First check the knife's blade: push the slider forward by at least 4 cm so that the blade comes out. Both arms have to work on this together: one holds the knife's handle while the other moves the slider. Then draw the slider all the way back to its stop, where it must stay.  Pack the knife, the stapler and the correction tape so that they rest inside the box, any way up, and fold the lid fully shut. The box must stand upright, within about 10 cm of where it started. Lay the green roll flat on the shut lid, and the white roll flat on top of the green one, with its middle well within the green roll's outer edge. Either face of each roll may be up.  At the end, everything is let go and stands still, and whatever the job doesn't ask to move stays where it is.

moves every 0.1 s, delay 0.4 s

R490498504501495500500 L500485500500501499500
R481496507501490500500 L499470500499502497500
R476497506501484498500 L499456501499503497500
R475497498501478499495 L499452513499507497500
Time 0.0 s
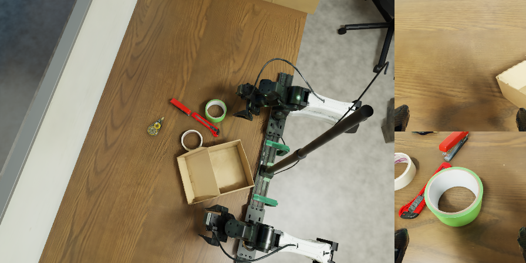C576 R541805355420559505514510599092 L507804239418556515524509597092

R473491496502475502495 L501456523499509496500
R471485498503475504500 L502459529500509495500
R477483497503481506500 L499469516
R477483499504482506495 L498478518500498499491
R474483502504482506495 L500486526500498498491
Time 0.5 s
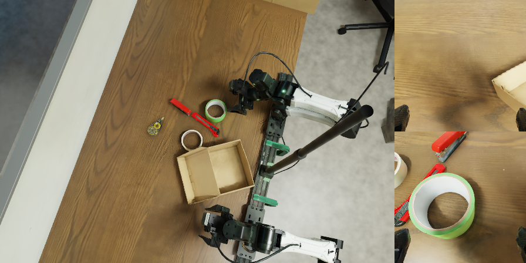C576 R533808360423564496504510599087 L508792242425563520532508595092

R469482506504481506500 L501487535500498497500
R476484503503484506500 L497487520501493500500
R476483503503484507495 L496487521502492500500
R473483505503483507495 L496487527502494500500
R469484507503481507500 L498488537501497499500
